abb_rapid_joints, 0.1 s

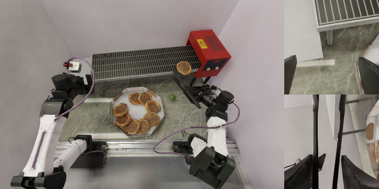R joints -30 50 29 2 -61 78, 272 -266 253, 82 54 -17, -19 -2 -98, 38. L joints -2 49 57 -34 1 0, 286 296 288, 90 -3 -43, -3 -100 0, 81. Camera -121 -3 856, 51 -1 -86, -1 -100 1
T_ROB_R: MoveAbsJ [-29.8,50.5,29.0,2.0,-61.1,77.9], vmax, fine, tool0;
T_ROB_R: g_MoveTo 38.3;
T_ROB_L: MoveAbsJ [-1.7,48.8,57.1,-33.5,0.7,0.1], vmax, fine, tool0;
T_ROB_L: g_MoveTo 81.3;

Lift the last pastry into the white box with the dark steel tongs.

T_ROB_R: MoveAbsJ [-30.7,51.7,26.5,6.0,-61.8,76.6], vmax, fine, tool0;
T_ROB_R: g_MoveTo 39.0;
T_ROB_L: g_MoveTo 80.8;
